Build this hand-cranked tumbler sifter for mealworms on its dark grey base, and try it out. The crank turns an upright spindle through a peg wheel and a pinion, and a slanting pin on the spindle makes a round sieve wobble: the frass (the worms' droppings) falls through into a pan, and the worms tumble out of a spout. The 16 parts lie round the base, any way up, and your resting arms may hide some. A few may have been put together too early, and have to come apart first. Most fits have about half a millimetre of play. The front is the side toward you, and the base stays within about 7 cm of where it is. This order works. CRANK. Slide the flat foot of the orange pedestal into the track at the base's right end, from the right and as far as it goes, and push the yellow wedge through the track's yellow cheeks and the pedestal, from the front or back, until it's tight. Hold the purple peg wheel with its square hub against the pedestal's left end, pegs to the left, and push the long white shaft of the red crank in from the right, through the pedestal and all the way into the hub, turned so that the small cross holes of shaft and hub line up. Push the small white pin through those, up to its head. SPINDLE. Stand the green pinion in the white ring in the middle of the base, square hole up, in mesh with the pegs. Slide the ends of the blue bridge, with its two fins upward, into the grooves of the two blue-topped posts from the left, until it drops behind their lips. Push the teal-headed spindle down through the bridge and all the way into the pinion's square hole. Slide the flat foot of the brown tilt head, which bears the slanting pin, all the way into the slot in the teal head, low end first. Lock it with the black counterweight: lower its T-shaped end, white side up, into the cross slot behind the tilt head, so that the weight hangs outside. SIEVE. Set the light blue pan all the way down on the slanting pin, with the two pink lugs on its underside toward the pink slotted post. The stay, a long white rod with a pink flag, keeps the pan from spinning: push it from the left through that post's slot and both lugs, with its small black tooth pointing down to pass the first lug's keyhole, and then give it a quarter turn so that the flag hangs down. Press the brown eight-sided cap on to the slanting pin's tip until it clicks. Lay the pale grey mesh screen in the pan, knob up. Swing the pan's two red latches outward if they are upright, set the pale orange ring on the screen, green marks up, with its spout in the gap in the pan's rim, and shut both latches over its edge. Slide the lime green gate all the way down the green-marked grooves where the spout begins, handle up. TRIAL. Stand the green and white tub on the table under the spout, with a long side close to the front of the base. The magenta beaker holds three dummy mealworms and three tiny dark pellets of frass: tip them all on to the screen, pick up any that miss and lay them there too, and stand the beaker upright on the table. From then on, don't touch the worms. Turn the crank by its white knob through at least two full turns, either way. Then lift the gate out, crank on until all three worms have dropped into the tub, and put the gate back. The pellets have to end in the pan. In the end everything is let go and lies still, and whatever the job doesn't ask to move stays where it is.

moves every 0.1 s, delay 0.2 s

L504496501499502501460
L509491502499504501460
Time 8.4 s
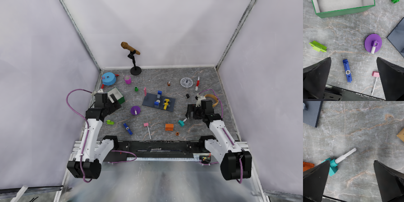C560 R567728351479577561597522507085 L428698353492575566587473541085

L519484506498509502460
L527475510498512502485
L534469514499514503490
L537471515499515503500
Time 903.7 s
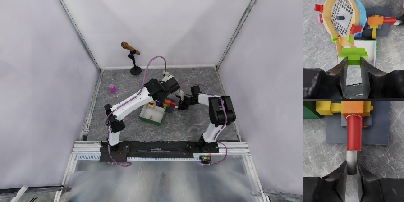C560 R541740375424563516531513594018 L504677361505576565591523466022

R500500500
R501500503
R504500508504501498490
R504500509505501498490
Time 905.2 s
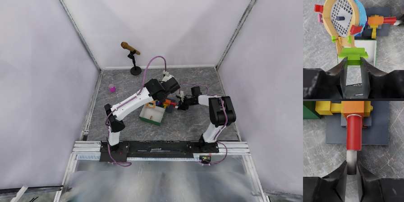C560 R541740376423562519531511594018 L504677361505576565591523466022

R511495526514504492490
R512494529516504492490
R512493531517504492490
R512493532517505492490
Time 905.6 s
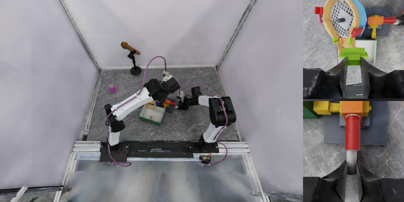C560 R541740376424562520532509594018 L504677361505576565591523466022

R512491533516504493490
R512489534516504493490
R513487536516504494490
R513485538516504494490
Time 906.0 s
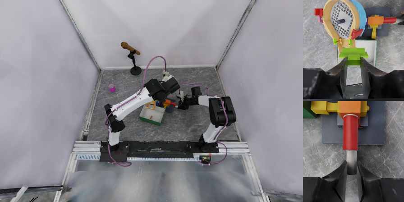C560 R541740377424562521532507595018 L504677361505576565591523466022

R513483539515504494490
R512481540515503494490
R512479540515503495490
R511478540516503496490
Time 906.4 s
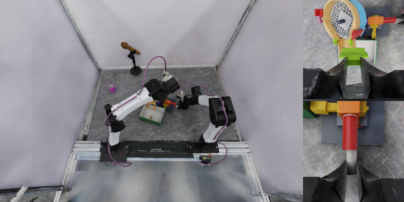C560 R541740377425563521532507595018 L504677361505576565591523466022

R511475540517503496490
R510473539517503497490
R510470539518503497490
R510468540518503498490
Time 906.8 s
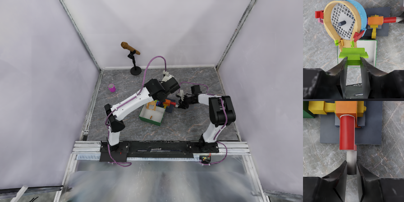C560 R542740378426564520532508595018 L504677361505576565591523466022

R500500500500500500490
hold
hold
R503498504
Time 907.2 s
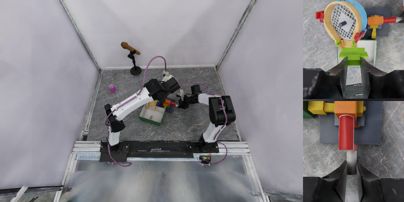C560 R542740378426564519532509594018 L504677361505576565591523466022

R504498506503501499490
R504498506503501499490
R503498506503501499490
R502498505503501499490
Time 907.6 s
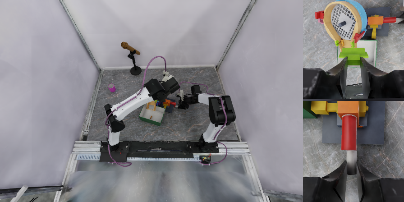C560 R541740377425564518531510594018 L504677361505576565591523466022

R503497508505501499490
R504497511506502498490
R506496513507502498490
R507495516509503497490
R508495518510503497490
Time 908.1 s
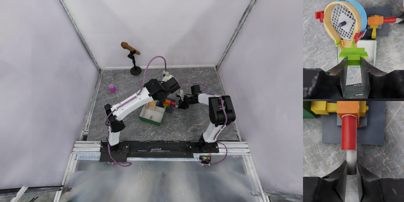C560 R541740377425564518531510594018 L504677361505576565591523466022

R509494519511504496490
R509494520512504496490
R510493522513505496490
R512492524514505495490
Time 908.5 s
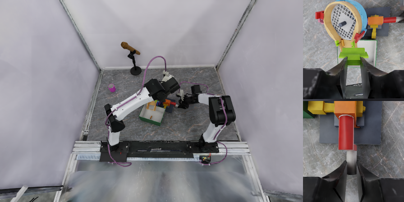C560 R542740378425564520532508595018 L504677361505576565591523466022

R512491526514505495490
R512489527513505495490
R511487529513504496490
R511484530513504496490
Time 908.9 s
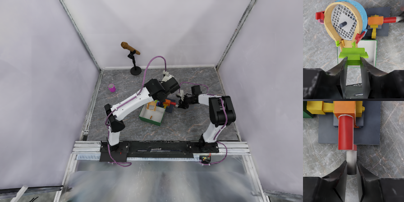C560 R542740379425563521532506595018 L504677361505576565591523466022

R510482531512503497490
R510480533512503497490
R510479534512502497490
R509477534513502498490
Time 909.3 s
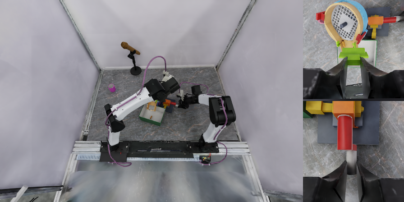C560 R542740379425563522532505595018 L504677361505576565591523466022

R509476532513502499490
R507475529512502499490
R506474527511502499490
R506472526511502500490
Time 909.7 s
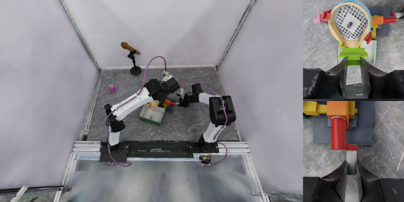C560 R543738382426563523532503595018 L504677361505576565591523466022

R506471526511501500490
R505472521509502499490
R505474517507502498490
R505475513505503497490
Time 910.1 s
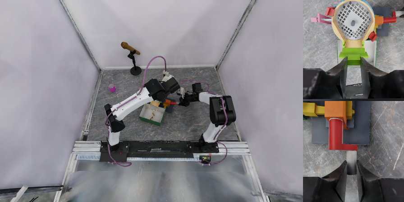C560 R543736383427564524532502595018 L504677361505576565591523466022

R504479510505503497490
R504483508504502498490
R503486506504502498490
R503488505503502498490
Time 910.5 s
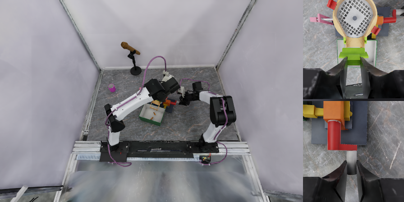C560 R544735384427564524533502595018 L504677361505576565591523466022

R503488505503502498490
R503488505503502498490
R503488505503502498490
R503488505503502498490
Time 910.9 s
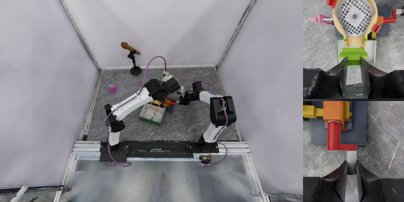C560 R544734384427564524533501595018 L504677361505576565591523466022

R503489505503502498490
R503491504
R502496504
R502500504
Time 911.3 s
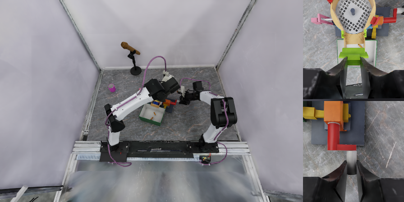C560 R544732385427564526533498594018 L504677361505576565591523466022

R502503504
R502504504
R502504504
R502504504
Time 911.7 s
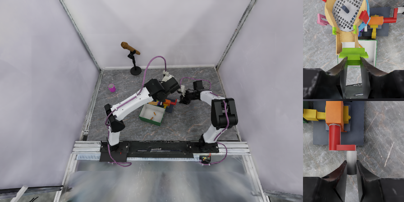C560 R544730384428564527533498594018 L504677361505576565591523466022

R502504504
R501504504
R501503504
R501503504
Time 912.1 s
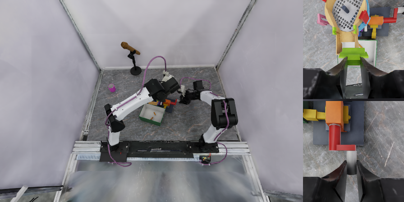C560 R544730384428564527533499594018 L504677361505576565591523466022

R501502504
R500500503
R500499503
R500499503
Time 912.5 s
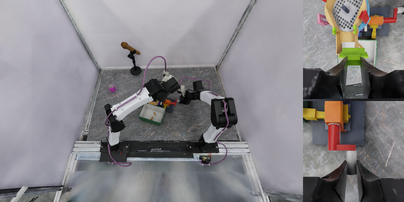C560 R544731384428564526534499594018 L504677361505576565591523466022

R500499503
R500499503
R500499503
R500499503
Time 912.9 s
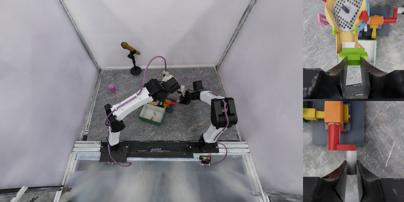C560 R544731385428564526534499594018 L504677361505576565591523466022

R500499503
R500499502
R500499502
R500499502
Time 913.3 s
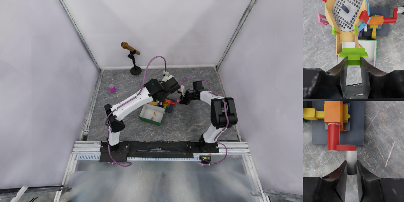C560 R544731385428564526534499594018 L504677361505576565591523466022

R500499502
R500499502
R500499502
R500499502
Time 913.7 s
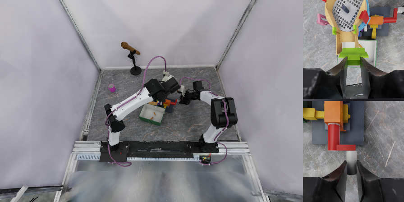C560 R544731385428564526534499594018 L504677361505576565591523466022

R500499502
R500499502
R500499502 L499500503497501500490
R500499502 L497499506495501499490
R500499502 L497497511492501497490
R500499502 L497495517491500495490
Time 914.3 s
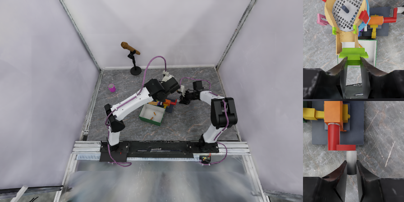C560 R544731385428564526534499594018 L504677360505577564591523466022

R500499502 L498498523488499492490
R500499502 L498506524484500491490
R500499502 L497514526482501490490
L497517525482502489490
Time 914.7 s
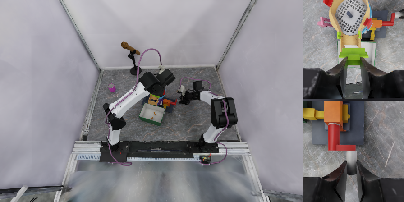C560 R544731385428564526534499594018 L502673366510580560594513467022

L501516516485503491490
L505516511488504492490
L507517507490504494490
L507517506491504495490
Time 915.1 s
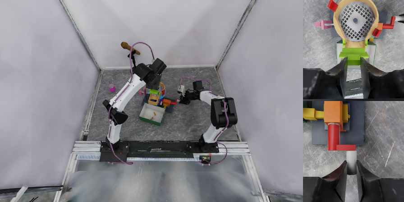C560 R544731385428564526534499594018 L497675375515586549595500470022

L506519508491503496490
L505519509493502497490
L505519510493502497490
L505518510494502496490
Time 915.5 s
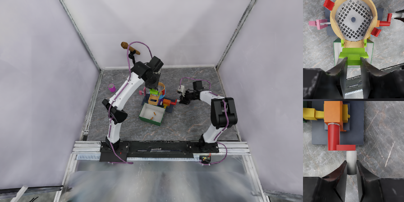C560 R544731385428564526534499594018 L497677376520588543595493469022

L505515510495502496490
L506512508497500497490
L507506506
L509505504
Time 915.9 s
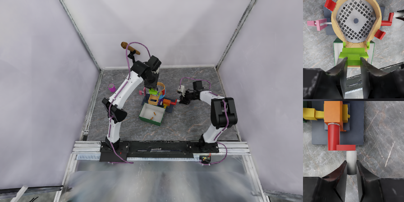C560 R544731385428564526534499594018 L495679377522590539595491469022

L508505504
L508505504
L508505504
L508505504
L508505504
L508504504
L507503504
L505500503
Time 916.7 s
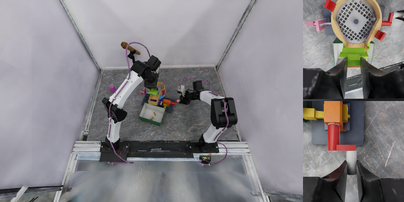C560 R544731385428564526534499594018 L496680378522590538595490469022

L502498501
L501497500
L500497500
L499498500
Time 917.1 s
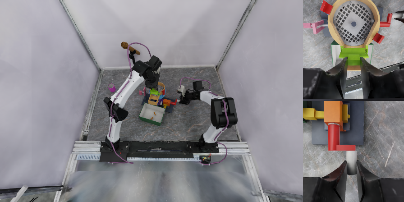C560 R544731385428564526534499594018 L497681379523590537594489469022

L499498500
L499498499
L499498499
L499498499
L499498499
L499498499
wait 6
L501500498500499502490
L502501497500498502490
L503502497500498503490
L502508497499498504490
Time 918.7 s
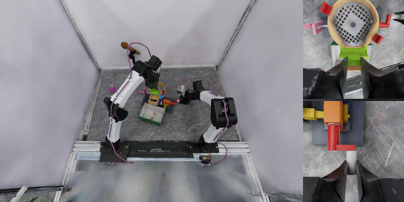C560 R544731385428564526534499594018 L498680379524589538594488469022

L501511498498500504490
L501515500497501504490
L499515501497501504490
L499515500497501504490
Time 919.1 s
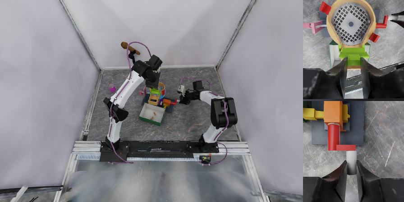C560 R544731385428564526534499594018 L499679378524589539595487470022

L500515500497501504490
L500514500497501504490
L499514501497501504490
L499514501497501504490
L500514500497501504490
L499514500497501504490
L499512500498501503490
L499507500
hold
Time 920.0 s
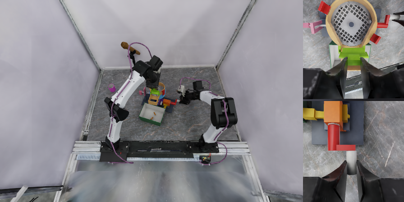C560 R544731385428564526534499594018 L499681378523590537595488471022

L501496502
L501496502
L501496502
L501496501
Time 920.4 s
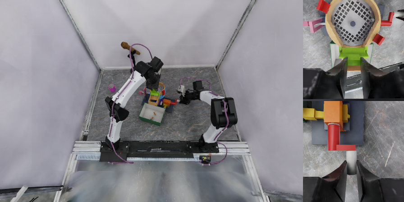C560 R544731385428564527534499594018 L498683378521591536595490470022

L500496501
L500496501
L500496500
L500497500
L500497500
L500497500
L500497499
L500497499
L500497499
L500497499
L497497500501499498490
L495497501501499497490
L496498501
L498496500501499499490
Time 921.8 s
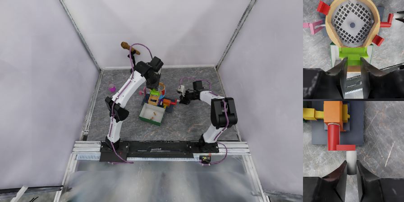C560 R544731385428564527534499594018 L498683378521591537595490470022

L499497501
hold
L499499500
hold
